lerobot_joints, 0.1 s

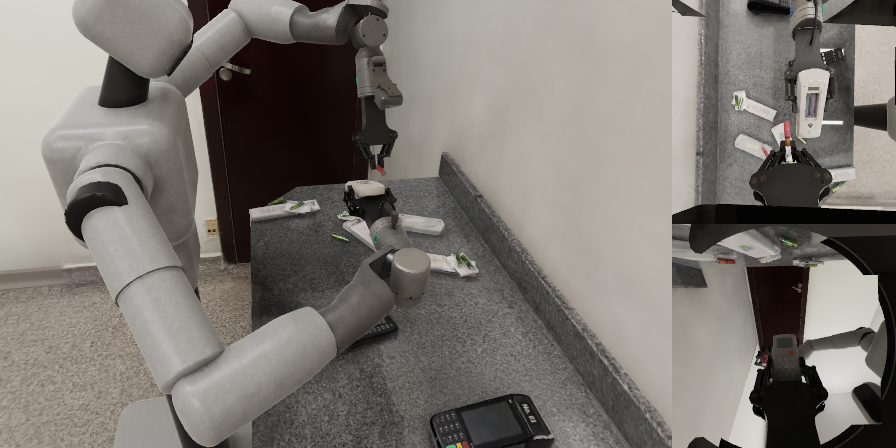R joints 41 52 -47 -92 -114 1 -62, 409 -48 206, -1 100 3, -100 -1 0, 49. L joints -120 28 108 -80 -60 46 -67, 452 20 222, 0 -41 -91, -100 -2 1, 9. Camera 190 -812 666, 17 81 -56, 98 -20 1
{"right_j1.pos": 41.0, "right_j2.pos": 52.5, "right_j3.pos": -47.4, "right_j4.pos": -92.2, "right_j5.pos": -114.1, "right_j6.pos": 0.9, "right_j7.pos": -62.2, "right_grip.pos": 67, "left_j1.pos": -120.0, "left_j2.pos": 27.6, "left_j3.pos": 108.3, "left_j4.pos": -79.5, "left_j5.pos": -60.0, "left_j6.pos": 46.1, "left_j7.pos": -67.0, "left_grip.pos": 13}

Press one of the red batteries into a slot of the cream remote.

{"right_j1.pos": 41.0, "right_j2.pos": 52.5, "right_j3.pos": -47.4, "right_j4.pos": -92.2, "right_j5.pos": -114.1, "right_j6.pos": 0.9, "right_j7.pos": -62.2, "right_grip.pos": 41, "left_j1.pos": -124.7, "left_j2.pos": 22.2, "left_j3.pos": 108.3, "left_j4.pos": -81.6, "left_j5.pos": -59.8, "left_j6.pos": 52.4, "left_j7.pos": -69.0, "left_grip.pos": 0}
